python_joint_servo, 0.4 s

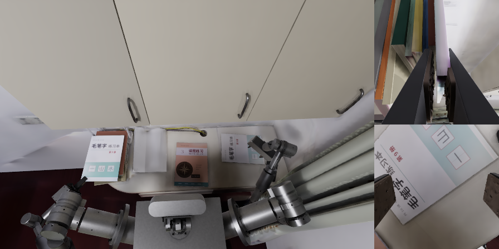R joints 108 -111 -48 -127 -1 121 21, 369 -461 156, 29 -4 -96, -68 -71 -18, 78. L joints 106 107 -137 -80 -112 88 17, 263 549 95, 75 -66 0, -1 0 100, 7. Camera -97 -20 1296, 51 -3 -86, -5 -100 1
right.servo_j([1.892, -1.939, -0.832, -2.214, -0.010, 2.120, 0.366])
right.gripper.move(0.078)
left.servo_j([1.858, 1.866, -2.398, -1.391, -1.956, 1.539, 0.302])
left.gripper.move(0.007)

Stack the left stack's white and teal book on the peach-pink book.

right.servo_j([1.898, -1.932, -0.828, -2.213, -0.009, 2.126, 0.365])
right.gripper.move(0.077)
left.servo_j([1.913, 1.906, -2.381, -1.552, -1.963, 1.506, 0.213])
left.gripper.move(0.000)
